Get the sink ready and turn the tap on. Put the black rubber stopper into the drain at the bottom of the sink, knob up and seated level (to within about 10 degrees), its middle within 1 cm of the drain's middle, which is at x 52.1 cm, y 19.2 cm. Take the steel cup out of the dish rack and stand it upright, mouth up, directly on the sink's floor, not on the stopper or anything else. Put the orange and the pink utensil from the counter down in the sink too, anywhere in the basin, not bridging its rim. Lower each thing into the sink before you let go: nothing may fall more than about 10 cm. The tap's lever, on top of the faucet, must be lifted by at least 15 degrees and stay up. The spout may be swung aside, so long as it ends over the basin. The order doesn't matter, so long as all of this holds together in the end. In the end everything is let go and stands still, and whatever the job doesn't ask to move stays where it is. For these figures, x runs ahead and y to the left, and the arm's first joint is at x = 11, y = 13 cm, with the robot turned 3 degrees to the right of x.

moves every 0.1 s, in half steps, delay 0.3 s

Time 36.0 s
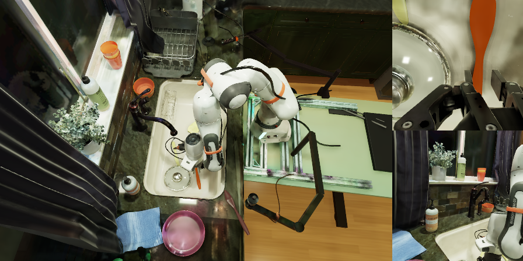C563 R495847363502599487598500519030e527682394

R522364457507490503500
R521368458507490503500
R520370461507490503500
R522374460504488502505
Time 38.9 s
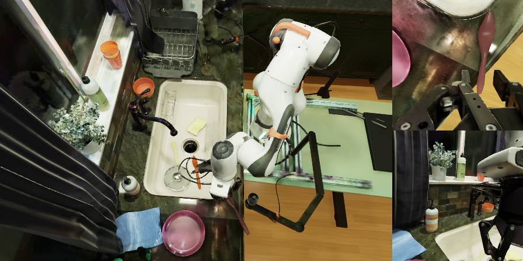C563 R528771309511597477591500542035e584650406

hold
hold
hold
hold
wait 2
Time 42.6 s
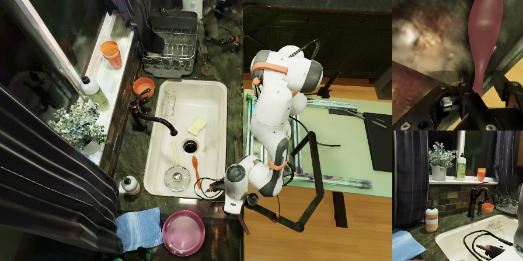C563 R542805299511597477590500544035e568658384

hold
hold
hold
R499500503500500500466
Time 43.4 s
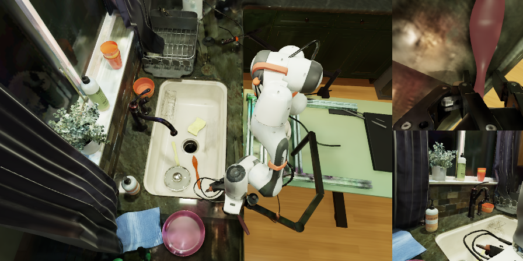C563 R542804299511597476590500543019e568658384

R502496506500500500487
R502496506500498500487
R502496506
R502496506
R502498506
R502498506
R502498506
R502498506
R503498505
R503496505
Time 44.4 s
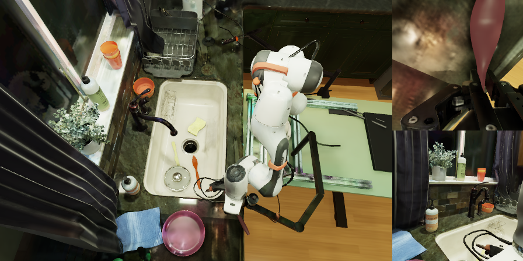C563 R542804299511597476590500543014e568658384

R502498503
hold
hold
hold
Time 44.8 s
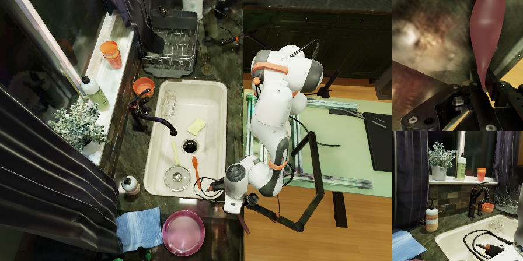C563 R542804300511597477590501544014e569658384

hold
hold
R494456509
R489416519500502500490
R476414544502506499490
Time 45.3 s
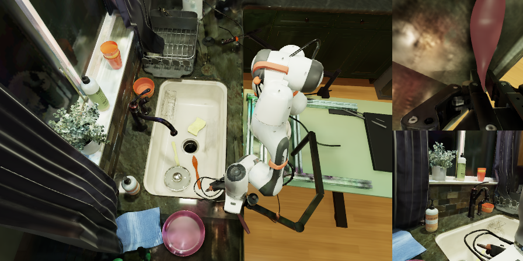C563 R542804300511597476590501544014e570657386

R468424568503512501490
R466450581503514501490
R463476587503516501490
R460492590502516499490
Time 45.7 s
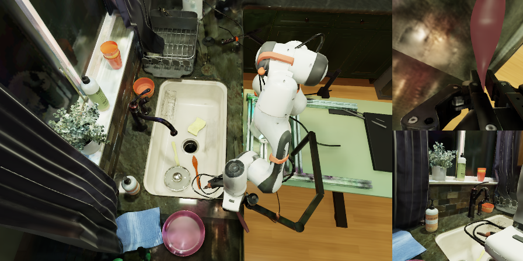C563 R538793305510596476591501541014e575654393

R459500588502516499490
R456502587502516499490
R455502586502516499490
R457500582500516500490
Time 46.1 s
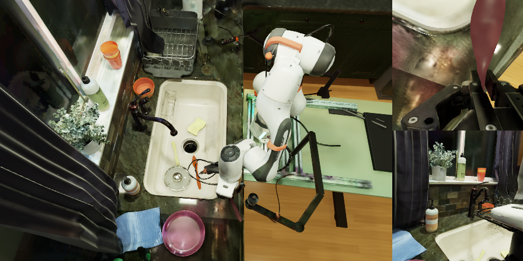C563 R532792318508597476594501533014e579651400

R457500582499516498490
R456500583499518498490
R455500581500516500490
R455504581500516500490
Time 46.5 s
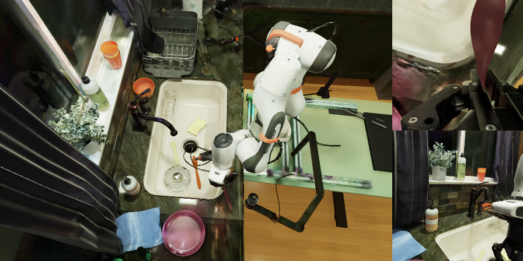C563 R525793330506597475597500525014e581650404

R455508581500516500490
R456512576500516500490
R455528571500514500490
R455544564501514502490
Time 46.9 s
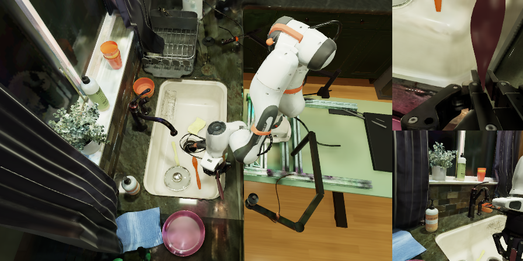C563 R518794343504597475599500516014e582650407

R456554557504512502490
R460576545506508501490
R462594534507506500490
R463602524508504502490
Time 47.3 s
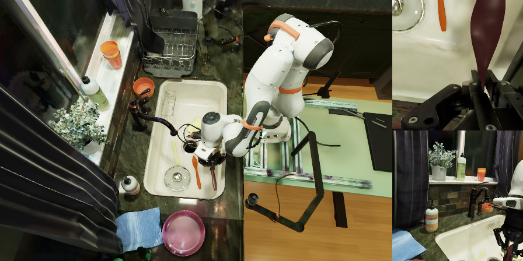C563 R513797352503597474599500510014e579650407

R462610515508502502490
R461614506508502502490
R462614500508500502490
R464618499508500502490
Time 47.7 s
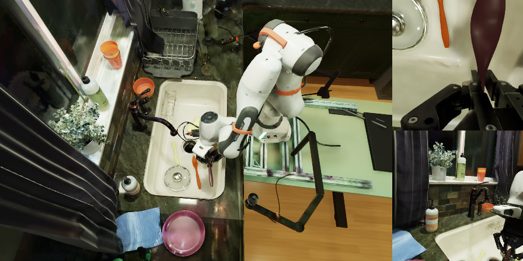C563 R511808358502597476600500507014e569653401

R464622499508500502490
R465620501507500500490
R465622501507500500490
R465624501507500500490
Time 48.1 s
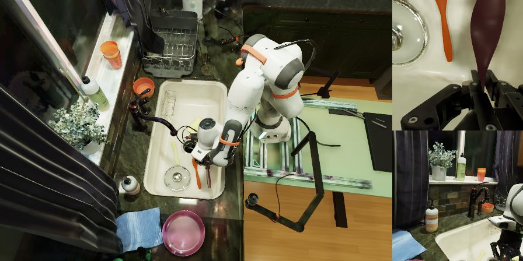C563 R509821359501598479600501507014e555660393

R467620500508502502490
R473594498506502501490
R477584498
R477574498504502502490
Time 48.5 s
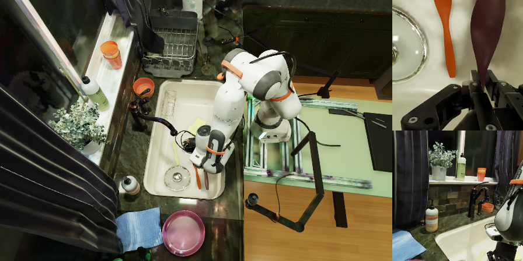C563 R507837360502598482600500508014e539671390

R479568497e435574506
R480564498
R485554498
R485550498
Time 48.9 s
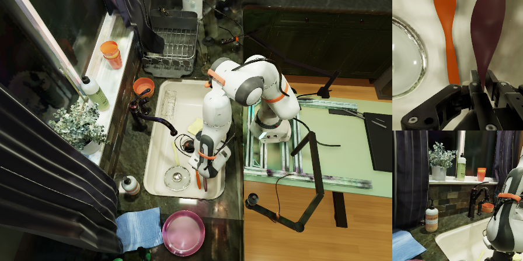C563 R505844360502599483600500508014e530679391

R487546499e464548504
R488544500e469544503
R490542499e471544499
R498540501e475542497
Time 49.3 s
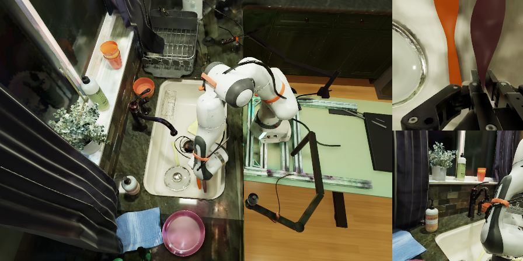C563 R504849360501598483600500508014e524686393

R502536503e480538494
R500528504e483532492
R500522504
R499518506e491522489
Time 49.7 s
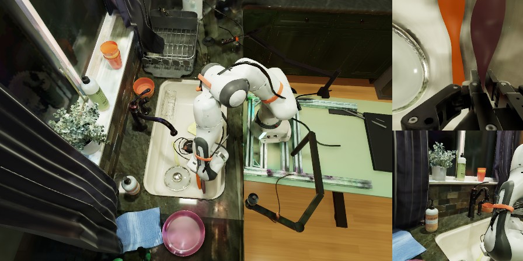C563 R503852360501598483600500508014e521689395

R498516504e492520488
R498516504e492520488
R499516506
R500516507
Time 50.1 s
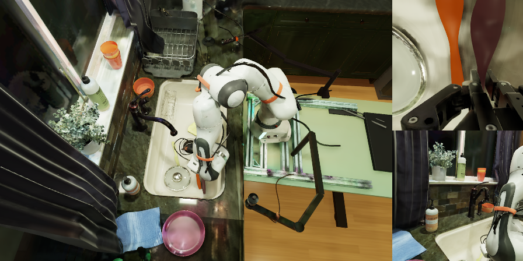C563 R504853359501599483600500508014e520690395

R500512507e495516489
R498508504e497510488
R498506504e500508488
R497504499
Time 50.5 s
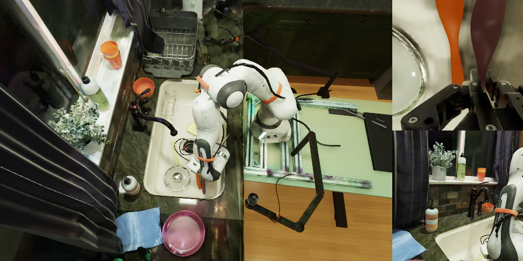C563 R504854360501599484600501507014e520691395

Re500506488
hold
hold
hold
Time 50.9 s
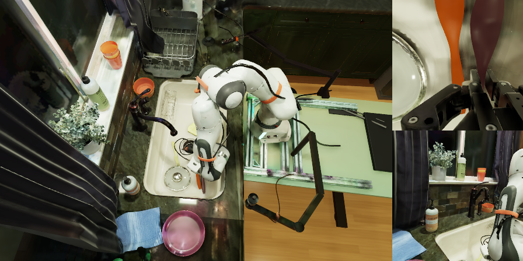C563 R503855360501599484600500507014e519692395

R499500498502500499516e506496487
R499498498502500499516e506496487
R501498497502500499516
R500496493500498500508
R499456498
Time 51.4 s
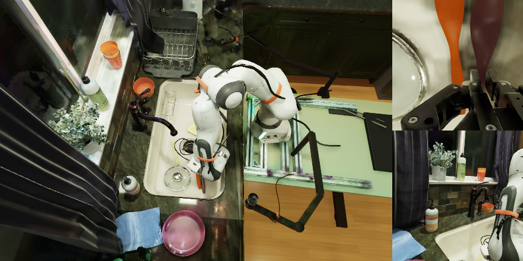C563 R503855361500599485600501507021e519692395

R498418508499500498500
R491390539497510499500
R491372565497518499500e598368530
R495370589497526499500
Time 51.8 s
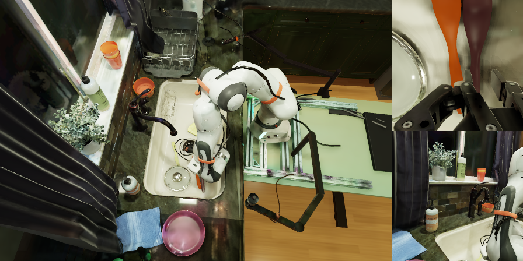C563 R502852361500599485600500506030e524687393

R501376609499530498500
R505382615498534497500
R507386614498534497500
R507388612498534497500
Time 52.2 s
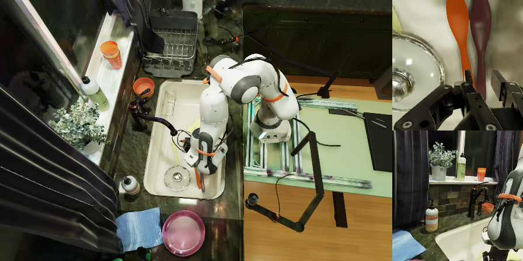C563 R498839369497599485600502496030e533675395

R509388608498534497500
R513390603498534497505
R516392599498532497505
R517394598498532497505
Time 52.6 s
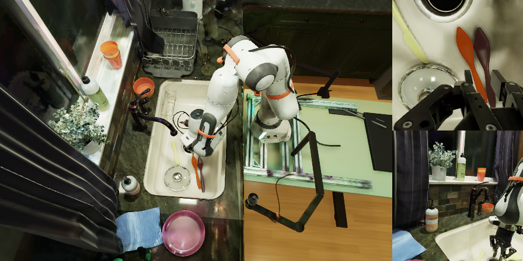C563 R494825386495599485598502479030e546663402

R516396596498534497500
R516398596497534499500
R516400599497534499500
R515402602497534499500
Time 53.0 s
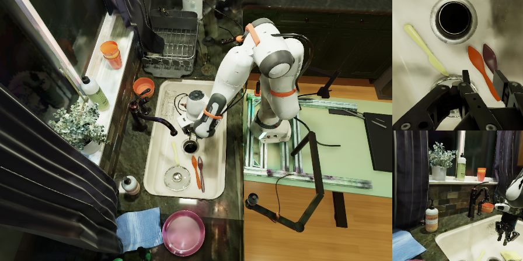C563 R491810401493599486593501463035e561655410

R515404605499534498500
R512404604499534498500
R509406603501534497500
R510432575501526497500
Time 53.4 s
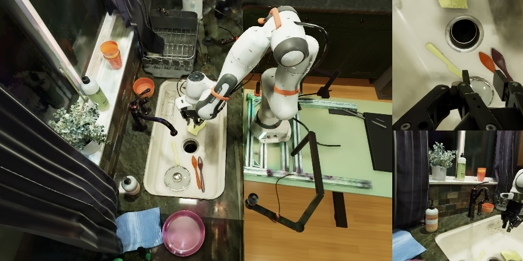C563 R489796416490598486586501448035e576651417

R513460546502516496500
R517486523502508496500
R518498513503504493500
R516502511503502493500
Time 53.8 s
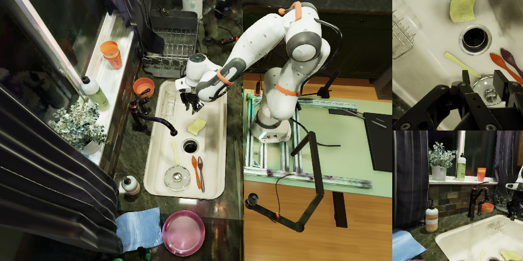C563 R488784428486598486578501437035e587650419

R516502511504502495500
R512500511
R509500506
R507498503
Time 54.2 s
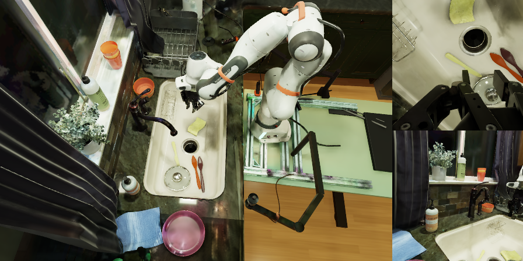C563 R489785428488598486577500436035e588649419

R503498498
R503498498
R503500498
R503502498
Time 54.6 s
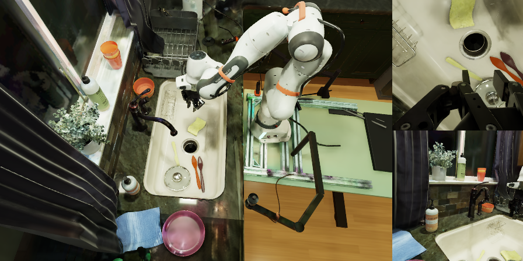C563 R489784429489599487577500436035e588649419

hold
hold
hold
hold
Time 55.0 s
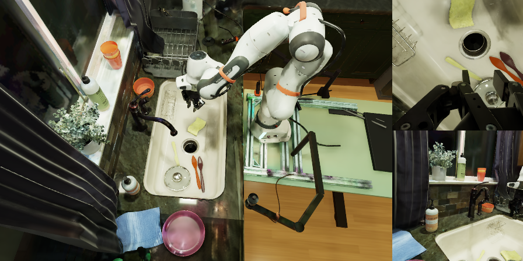C563 R490784429489599487577500436035e589649419

Re498500501
R495500503500502500500e497500499
R494498506502506499500e496500500
R490496511502510499500e493500500
R485494514503514498500e488500500
R479492518503518498500e486500500
R473492522505522497500e480500498
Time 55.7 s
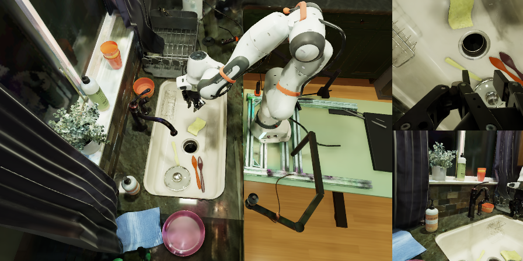C563 R490784429489599488575500434035e589649419

R470492527505526497500e476500499
R466492529507528496500e469500500
R464494533506532494500e462500500
R462496536507534493500e456500502
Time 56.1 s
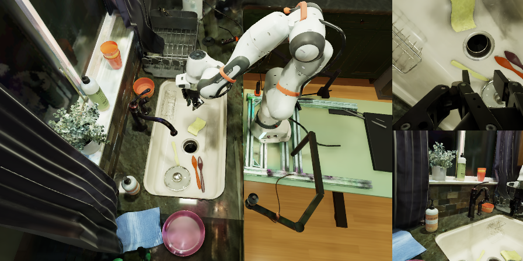C563 R489783432488599491568501427035e589649418

R459496540507538493500e451502501
R456496542509540492500e449502502
R455496545509544492500e446502501
R452496547510546494500e444504505
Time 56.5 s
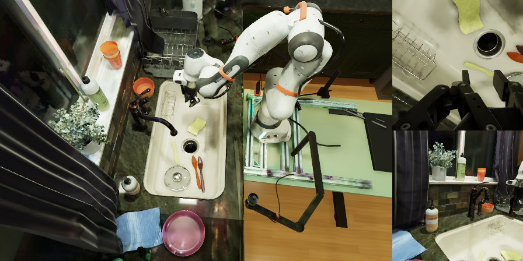C563 R484780437488599497552504415035e587649418

R451496550508548495500e444504505
R451496553510550496500e442506506
R450496556511552498500e442506506
R449494558512554497500e440506507
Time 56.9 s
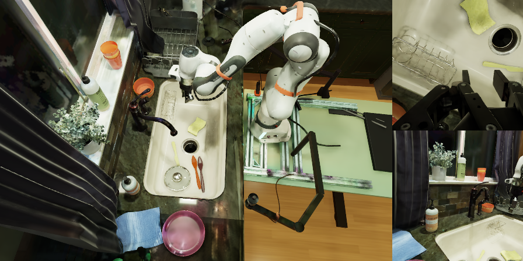C563 R480778443488599504533508406035e584650418

R449494558513554499500e440508507
R447494562513556501500e439508508
R447494562514556503500e440510510
R447494565512558504500e438510511
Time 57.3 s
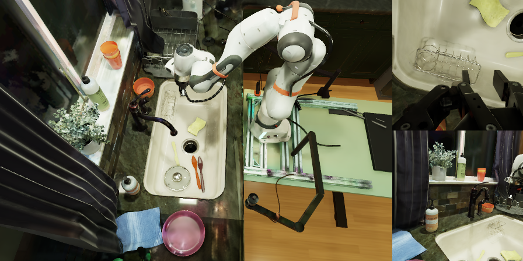C563 R475776451489599513506514401035e579650419

R447494565513558506500e439512513
R447492565514558507500e439512513
R448492567514558510500e440514514
R448492567515558512500e440514514
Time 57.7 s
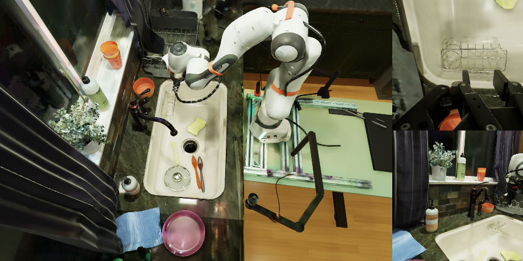C563 R469772460490597523476520405035e575651420

R449492568513558513500e441516516
R449492568514556515500e441516516
R449494568514554515500e442518518
R451494569515554516500e442518518
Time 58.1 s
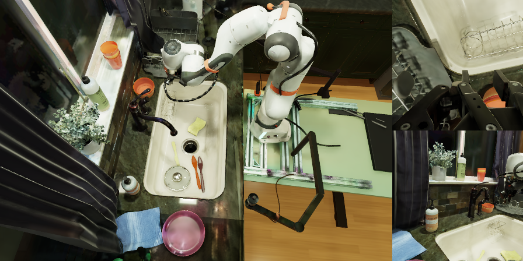C563 R463769469490594533447523418035e570652421

R452494566514552517500e444518519
R454494565515550519500e446520520
R453494563513548520500e448520519
R454494562513548520500e449520521
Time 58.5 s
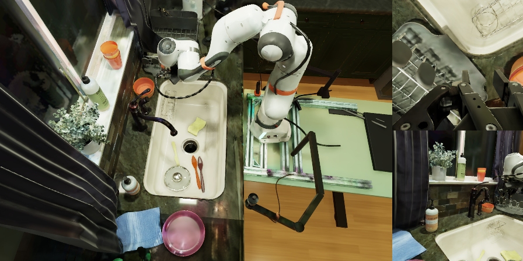C563 R458766479491590543424521438035e566653423

R457494558511544521500e451520520
R457496556511542521500e452520518
R460496552510540520500e455520519
R461498551510538520500e455520519
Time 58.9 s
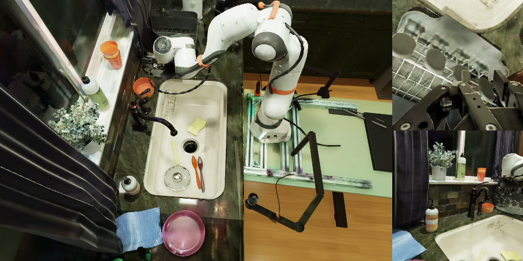C563 R454762488490586551409514460035e562654425

R462498548509534518500e457520518
R464500544509530518500e460520519
R466502540510528515500e461520518
R470504535509524513500e463518516
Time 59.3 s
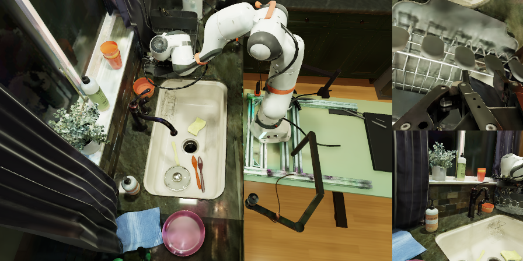C563 R450759495490581557402503479035e559656426

R473506532506522513500e465518515
R475508528505518511500e466518514
R476510522504514507500e470516512
R479512518503512505500e471516511
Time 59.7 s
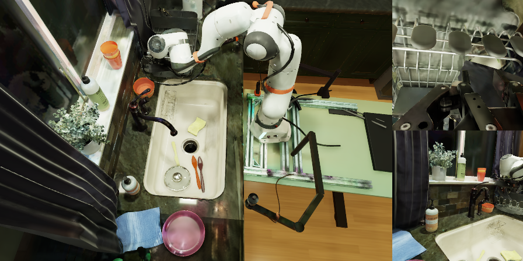C563 R447757501490578562400494492035e557657428

R480514513503508501500e473514510
R482516509e475514509
R484518505
R486518504
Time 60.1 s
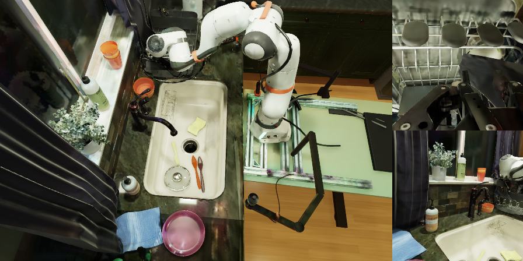C563 R446755504490576564401488499035e556657428

R488518503
R487518501
R487516501
R489512502
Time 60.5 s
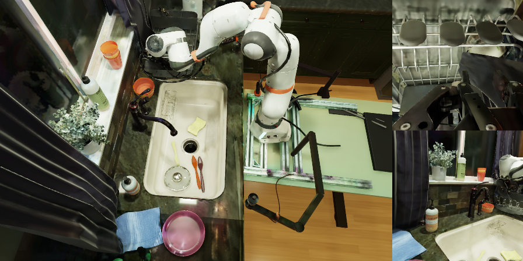C563 R446756504491576564401488500035e554658429

R494506502
hold
hold
R503496498
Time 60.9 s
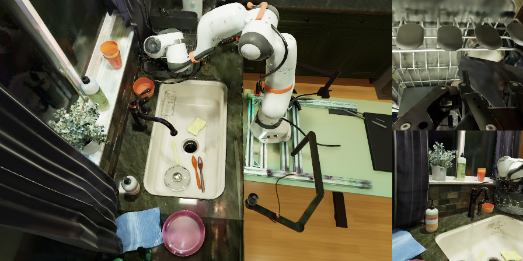C563 R444758504492576564401490500035e553659429

R503496498
R503496498
R503496498
R503496498
R503496498
R503496498
R503498498
R503498498
R503500498
R503500498
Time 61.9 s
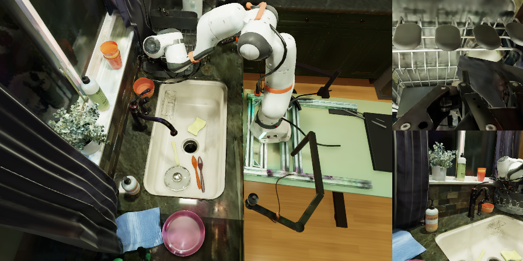C563 R444758504492576565401490500035e552659430

R503502498
R503502498
R505520518484494501500
R506536539471488502500
R503550560456486505500
R498560575450484508500
R488564579450482511500
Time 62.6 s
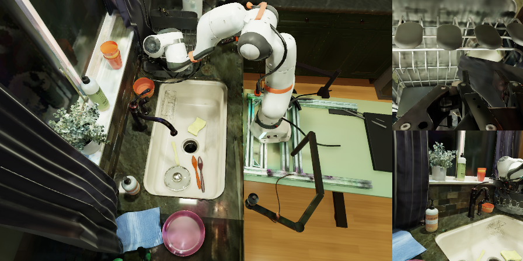C563 R446760506492581558400491498035e553659432

R478566578450482511500
R470568579451482512500
R466564576455484512500
R465552565466490510500
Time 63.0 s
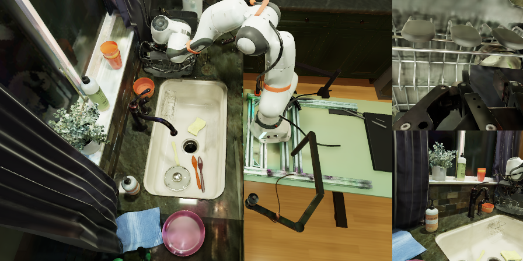C563 R449767515488592537401490493035e553662439

R465552549477494508500
R464548533483498506500
R465546523487500506500
R471540521489500505500
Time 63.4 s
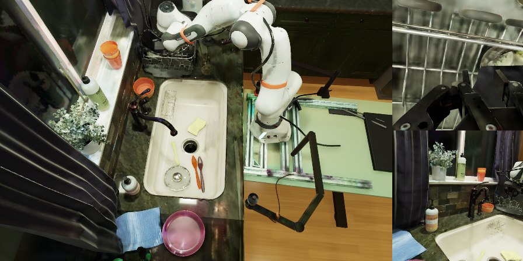C563 R448775524483597518402485488035e550667449

R475534523492502505500
R479528523493502504500
R480526525493502504500
R482524523493502504500
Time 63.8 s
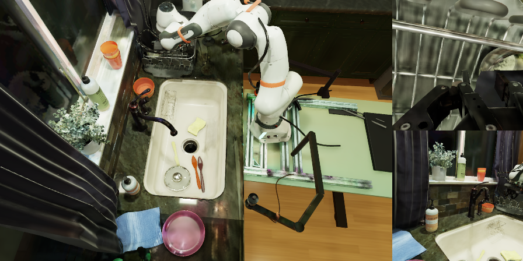C563 R446781525482597515402484487035e548671453

R482526523493502504500
R483524522493504504500
R484518520493504504500
R486512519494504506500
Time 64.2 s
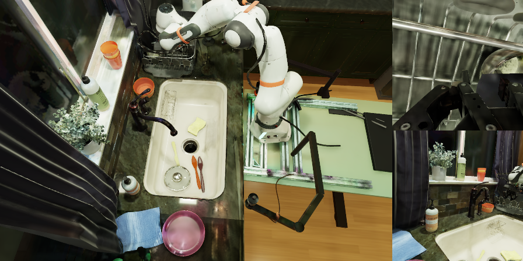C563 R445783525482597514402484486035e546673454

R487508518494504506500
R487506518496504505500
R487506518496504505500
R490506514
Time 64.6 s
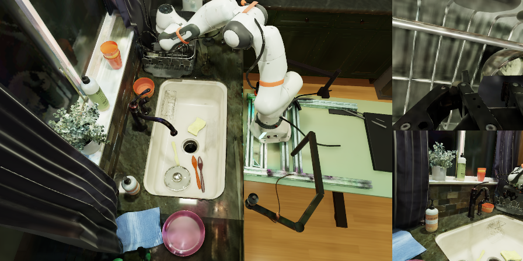C563 R445785526482598513402484487035e546674456

R492506510
R496504505
hold
hold
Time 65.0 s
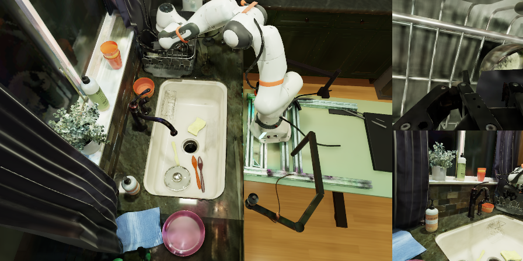C563 R444785528480597512402482489035e545675457

hold
hold
hold
hold
